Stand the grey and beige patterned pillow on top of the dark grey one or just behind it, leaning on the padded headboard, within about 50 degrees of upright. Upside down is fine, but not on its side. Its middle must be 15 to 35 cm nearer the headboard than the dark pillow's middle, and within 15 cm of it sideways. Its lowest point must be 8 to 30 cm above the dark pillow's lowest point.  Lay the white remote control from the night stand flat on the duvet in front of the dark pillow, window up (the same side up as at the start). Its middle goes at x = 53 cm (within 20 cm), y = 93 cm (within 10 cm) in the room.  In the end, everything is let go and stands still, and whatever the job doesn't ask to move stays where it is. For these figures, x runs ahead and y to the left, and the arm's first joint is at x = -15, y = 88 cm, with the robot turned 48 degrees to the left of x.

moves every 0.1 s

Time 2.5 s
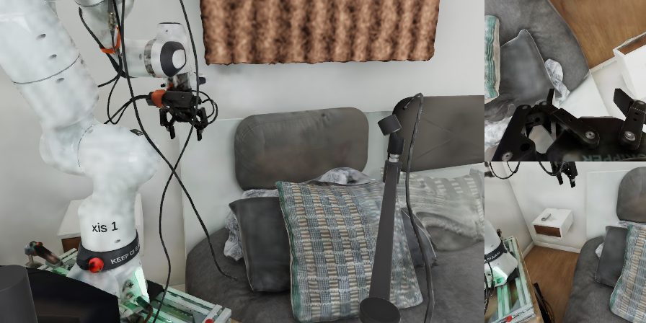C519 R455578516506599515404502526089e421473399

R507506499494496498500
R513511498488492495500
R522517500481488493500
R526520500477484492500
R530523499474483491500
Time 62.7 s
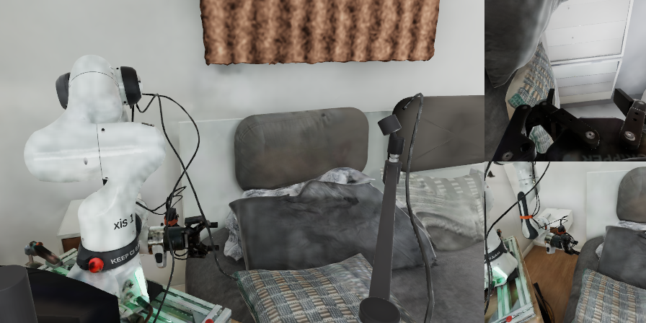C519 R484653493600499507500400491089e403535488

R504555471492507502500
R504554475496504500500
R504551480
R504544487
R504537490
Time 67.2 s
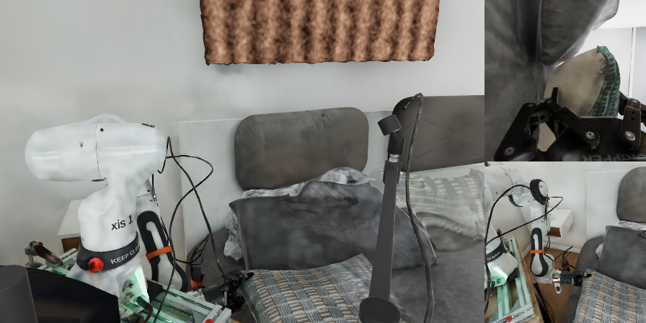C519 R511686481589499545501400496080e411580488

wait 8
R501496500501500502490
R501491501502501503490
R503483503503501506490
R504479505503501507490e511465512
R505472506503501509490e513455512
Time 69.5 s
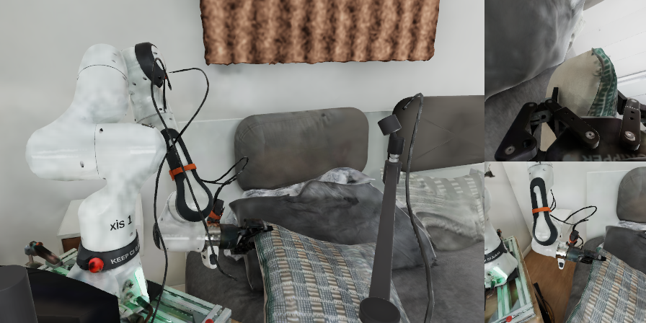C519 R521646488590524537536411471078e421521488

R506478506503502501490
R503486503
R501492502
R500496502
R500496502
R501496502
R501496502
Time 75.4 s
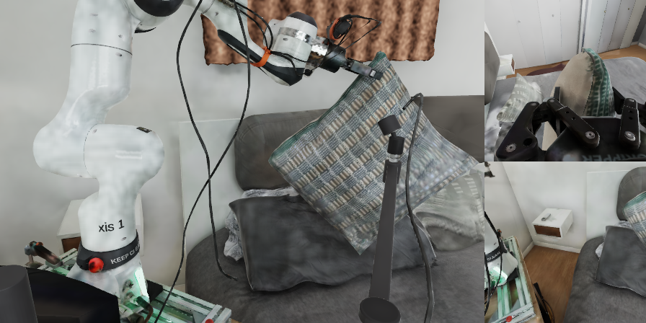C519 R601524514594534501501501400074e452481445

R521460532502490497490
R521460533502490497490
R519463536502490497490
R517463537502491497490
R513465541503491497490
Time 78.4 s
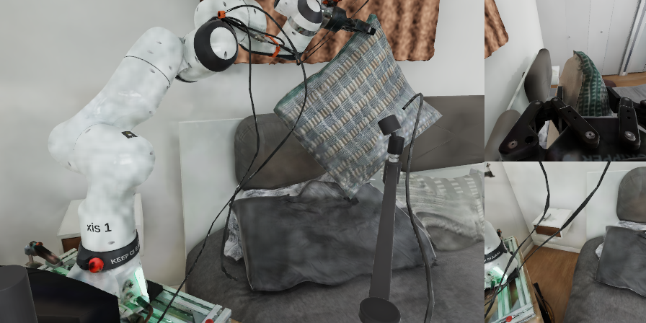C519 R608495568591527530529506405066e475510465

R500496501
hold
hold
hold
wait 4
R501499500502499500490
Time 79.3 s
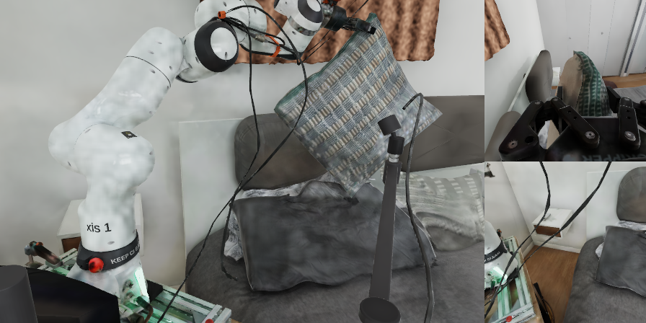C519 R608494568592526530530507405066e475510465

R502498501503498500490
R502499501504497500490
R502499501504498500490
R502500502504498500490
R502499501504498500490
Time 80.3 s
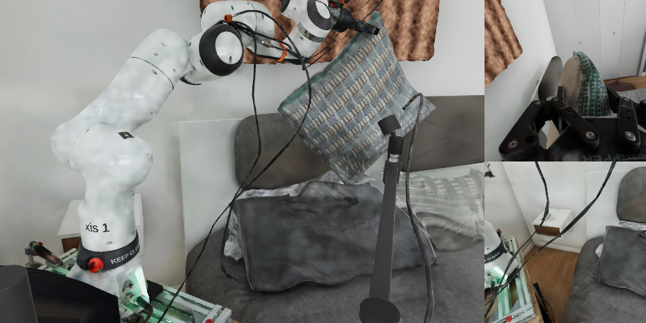C519 R611493569589521540536520409066e478511464

R504500502505498501490
R502500502503499500490
hold
hold
hold
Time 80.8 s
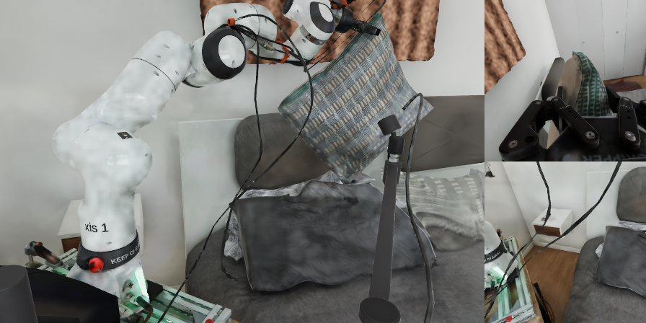C519 R612493570589520542537523410066e480513464

hold
hold
hold
hold
hold
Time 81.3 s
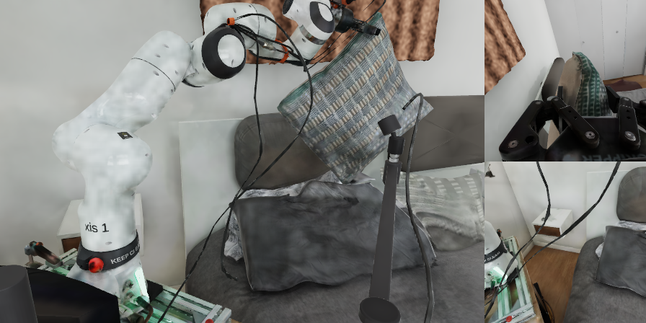C519 R612493570589520542537523410065e479513464

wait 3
R500503501
R500505502
R500504502
R500503502
R501504501
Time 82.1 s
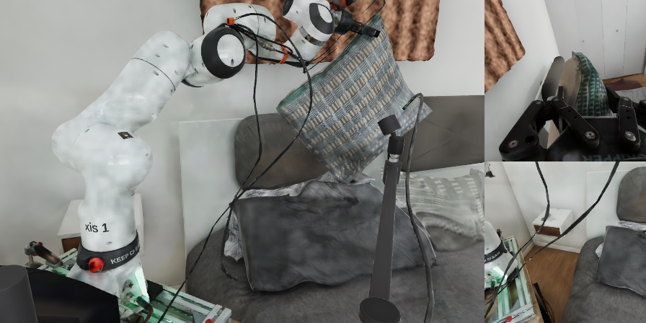C519 R612495570589521541537523410065e479513464

R501505501
R501504501
R500506500
R500507501
R500509500
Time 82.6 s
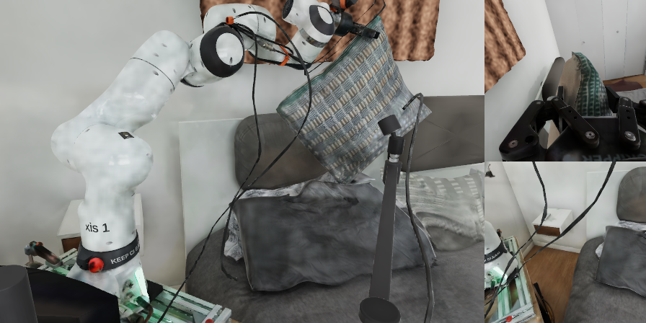C519 R612496570589520542537524410065e479512464

R501510500
R500500500
R500500500500500500490
hold
R500502500
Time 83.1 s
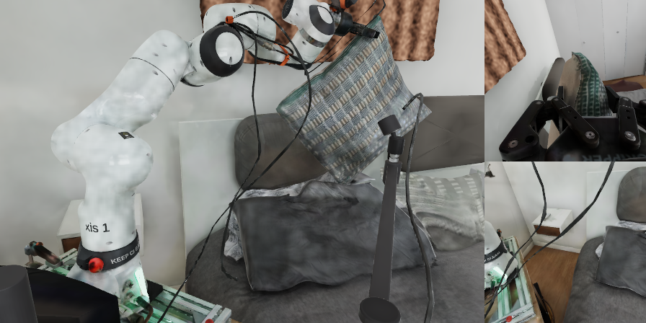C519 R612495570589519542537524410065e478512464

R500502500
R500502500
R501502500
R501502500
R497502499500502499490
R493502498500504499490
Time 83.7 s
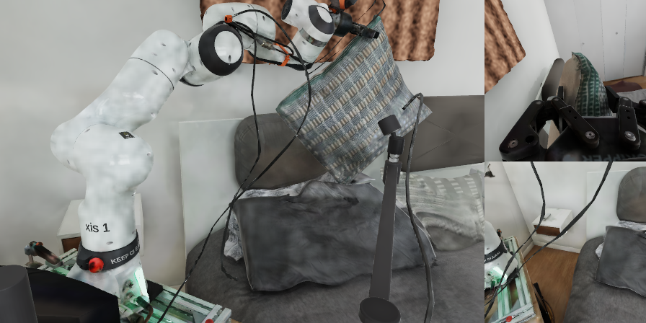C519 R611495570590518540536524410065e477511464

R486503497500506498490
R483503496501507498490
R481504496501507497490
R480504496501506497490
R479504496501505497490
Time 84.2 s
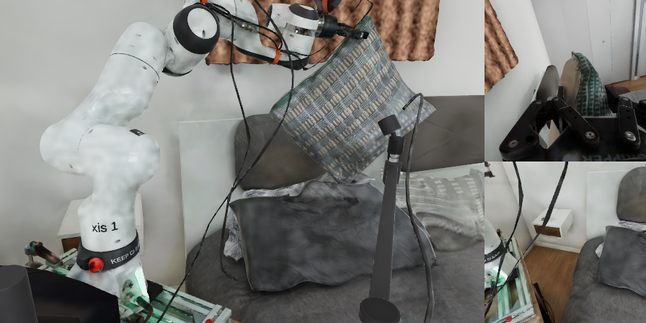C519 R602495568594513531528523407064e464503467

R479504495501505497490
R478505495501505496490
R477505496501506496490
R477506496501505496490
R477506496501504496490
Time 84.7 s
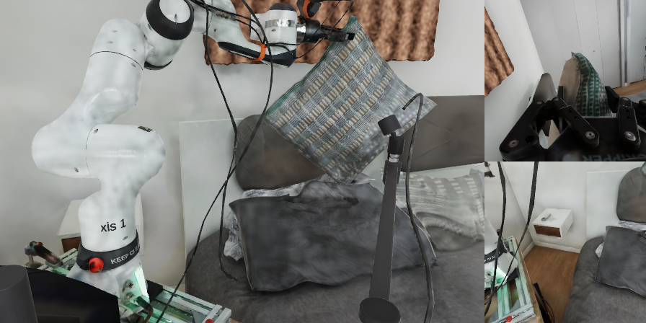C519 R590496567597505523521523405064e450498469

R476507494501503496490
R475507494501503496490
R473508495501501495490
R473509494501501495490
R472510493501501495490
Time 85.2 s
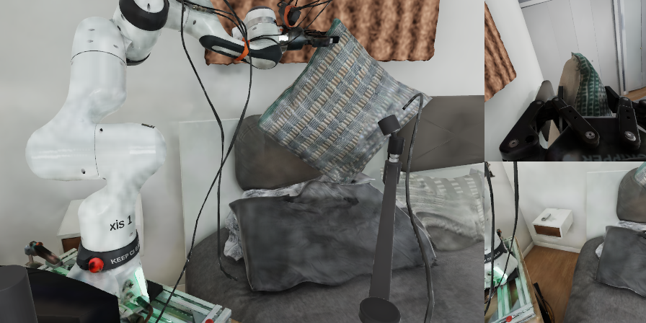C519 R577499564598495520521523405064e435494469

R471510494501501495490
R469512494501500494490
R470513493501500494490e466502502
R469514493501501494490e465505503
R469514493502501494490
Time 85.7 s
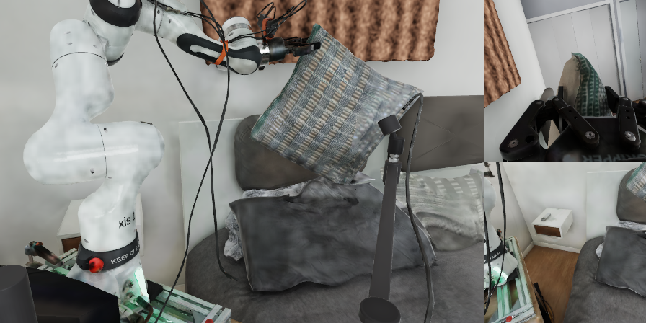C519 R561503561597484520523523405064e419494469

R468516492502501494490
R469517491502501494490
R469517491502501494490
R470518490502501494490
R472518489502500494490
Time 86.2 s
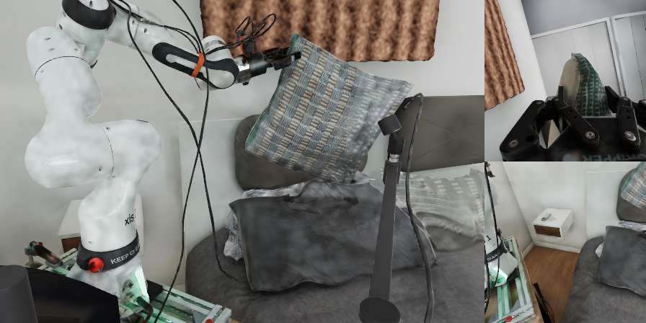C519 R545510557594472518525523406064e403498467

R473518490502501494490
R473519491502501494490
R474519492502501494490
R476520493502501494490e482511500
R480518494502502495490e487511501
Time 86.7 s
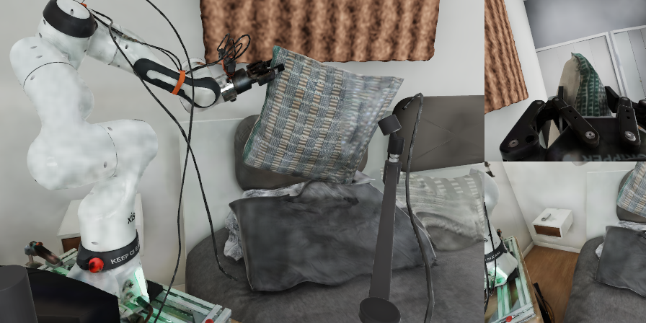C519 R531519554590460516527524407064e392504467

R489512497501502497490
R493511498501501497490
R494512498501501497490
R492513498501501496490
R495508500
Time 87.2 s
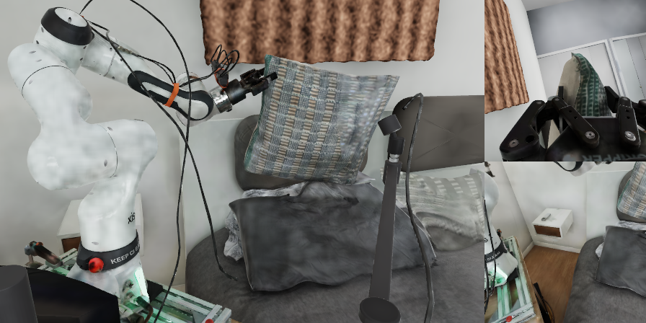C519 R526525553588455515528523407064e388509468

R498505499501501498490
R499505499
R497507500501501498490
R497507500501501498490
R499504500
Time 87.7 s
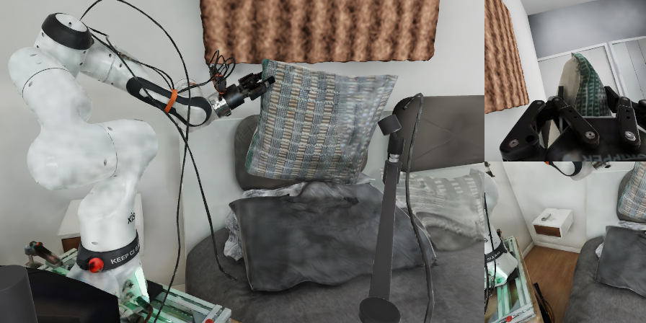C519 R524528553587452514528523407064e387512470

R500503501501501498490
R499504501
R499503500
hold
hold
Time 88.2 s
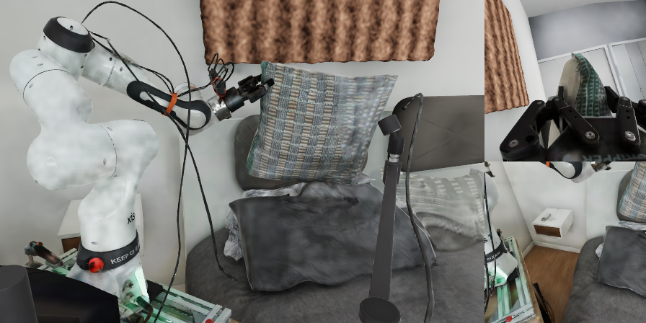C519 R524530553586451513528524407064e387514471

hold
hold
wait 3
R499499504499501499490
R499499508
R498499514497501499490
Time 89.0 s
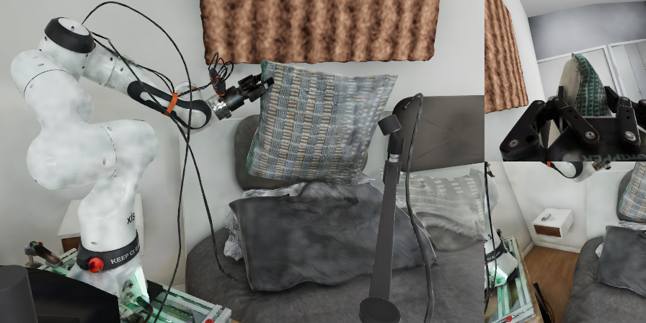C519 R523529555586451513527522406064e387514472

R498500517496500499490
R497500522495500499490
R497501525494501499490
R497502528494501499490
R497503527495501499490
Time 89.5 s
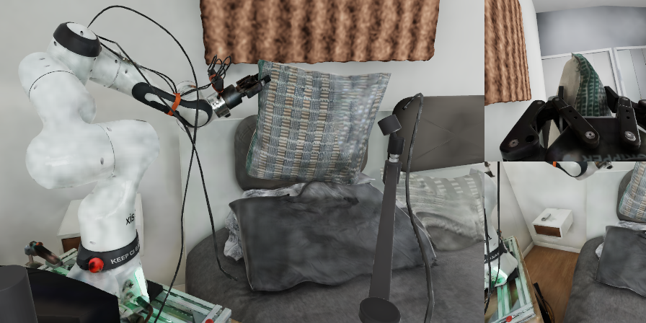C519 R521530567585451517526512404063e390517475

R496505527495501499490
R495506527494501499490
R498504516497501499490
R498505513498501499490
R497506514497500499490
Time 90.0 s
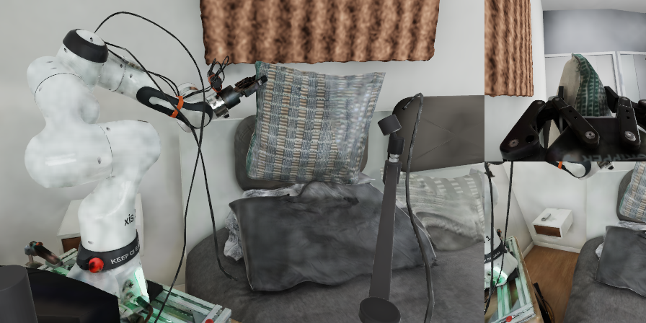C519 R520531576585450519525506403063e393520479

R495507517496500499490
R497505511498500499490
R498505509498501499490
R498505508
R498504507
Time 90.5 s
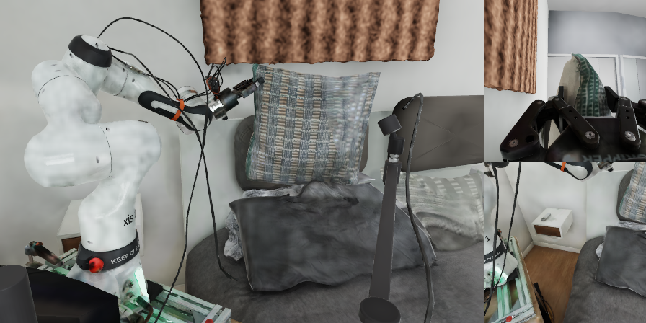C519 R517534583584450521524500403063e394524481

R500503504499500500490
R499503504
R498504506498500499490
R498504506
R500503504
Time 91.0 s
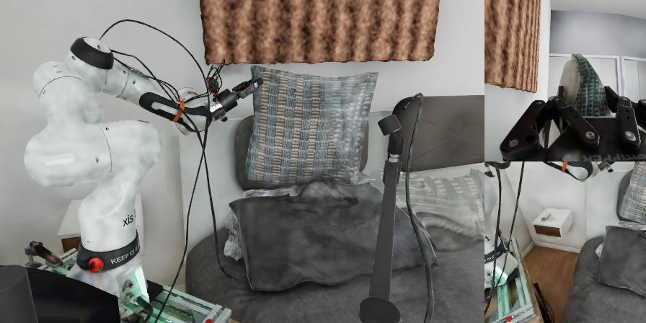C519 R516535586583450522524497403063e395525482

hold
hold
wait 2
R497504500
R494506500500500498490
R489509500500500497490
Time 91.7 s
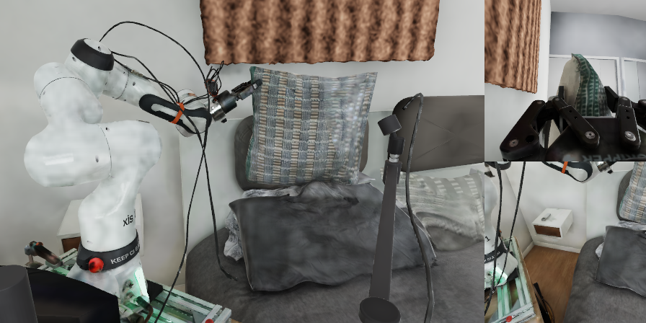C519 R515536586583449522524497403063e395526482

R487510500500499496490
R486509499500499496490
R487508499500499497490
R490506499
R492505500500500498490
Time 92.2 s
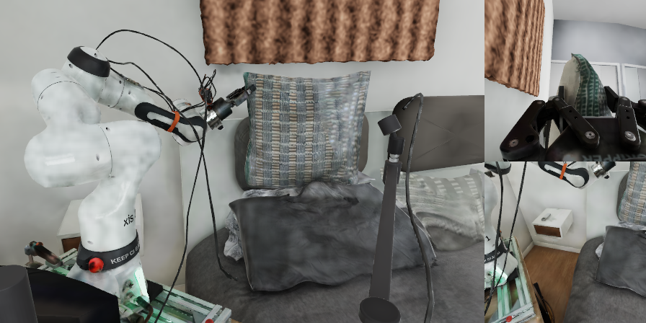C519 R509541585580444523524496403063e391531482

R493505500
R492506500500500498490
R493506501500500498490
R493506502
R493506502499499499490
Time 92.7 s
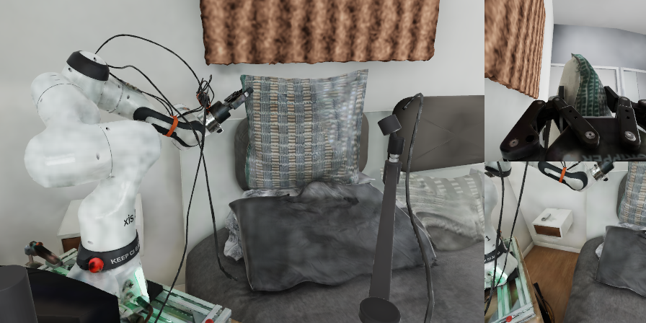C519 R507543585578441522524495403063e390534482

R494505502
R495503502
R497502502
R498502502
R498502502
R498501501
R498501501
hold
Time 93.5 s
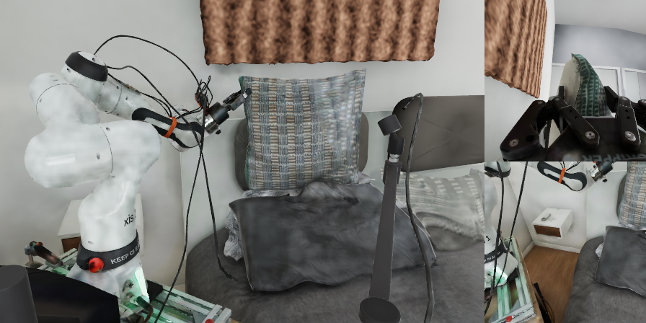C519 R505544585578441523524494403063e389534482

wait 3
R498500498500499499490
R497501495500498499490
R494503492500497498490
R492504491500498498490
R491505492500498497490
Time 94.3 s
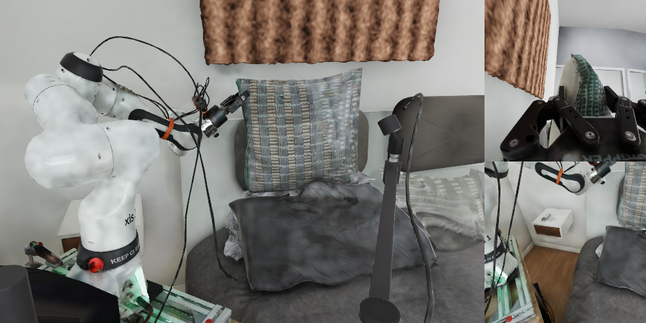C519 R503546583575440527529493404062e386535480

R492504493500499497490
R495502495
R496500496500501498490
R496501497500501498490
R494502496500500497490
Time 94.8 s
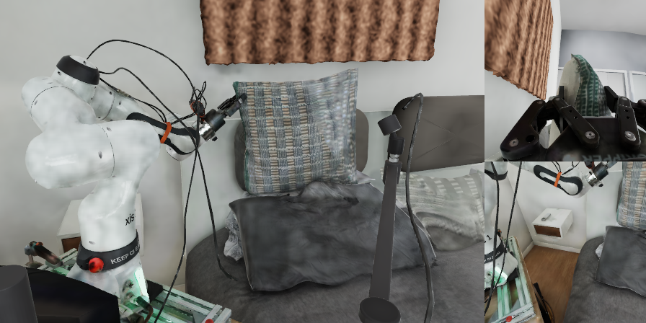C519 R500549582573438528530493405062e384537479

R495502496
R495501497500501498490
R495502498500501498490
R496501499
R497500499
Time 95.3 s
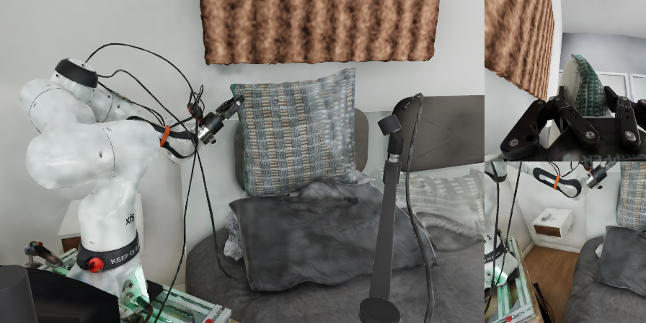C519 R498550581572437529531492405062e383538479

hold
R500498499
R500498499
R500498499
R500498499
R500498499
hold
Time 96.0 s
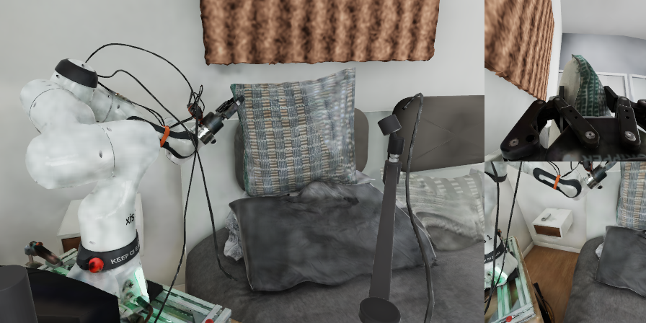C519 R498550581572436528530492405062e383539479

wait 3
R498501500
R497502500500500499490
R496503500
R496504499500500498490
R496504500
R496505500
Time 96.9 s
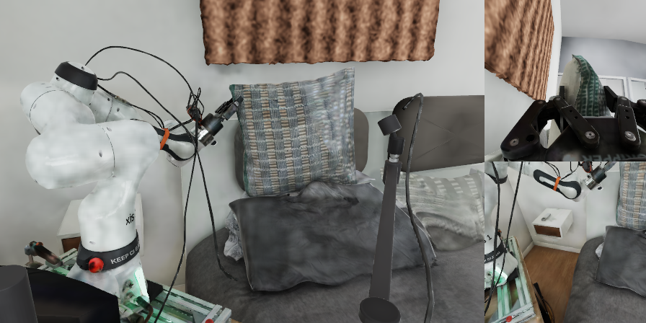C519 R497551581570434528529491405061e383540479

R496505500
R496505500499499500490
R500500500500500500490
R500500500
hold
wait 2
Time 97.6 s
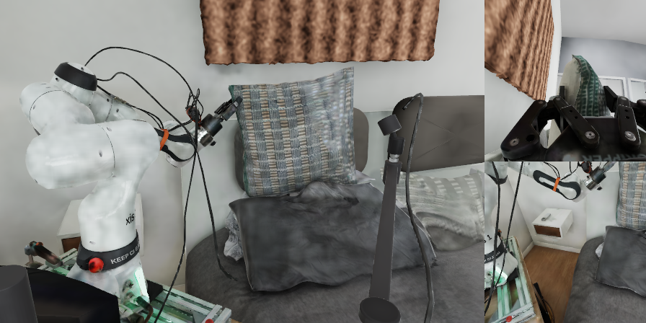C519 R496551581570434527529491405061e383541479

R500501500500500500514
R500501500500500500507
R500501500500500500507
R501503501
R501503501
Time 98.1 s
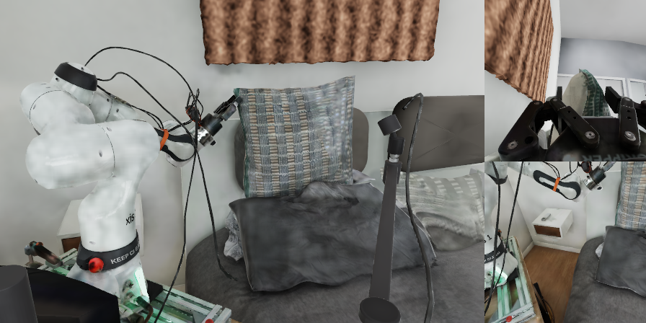C519 R496551581570434527529492405068e383541479

R501503501
R500500500
hold
hold
hold
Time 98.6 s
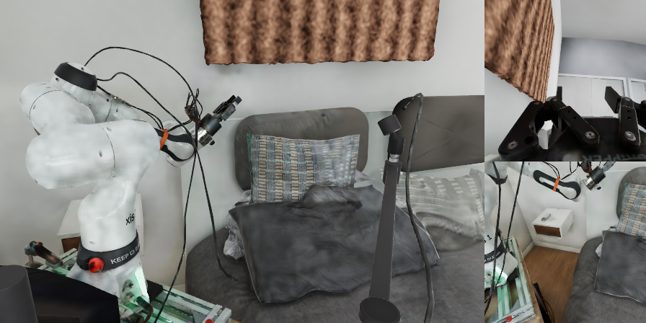C519 R495551581570434527529491405068e383541479

hold
hold
hold
hold
hold
hold
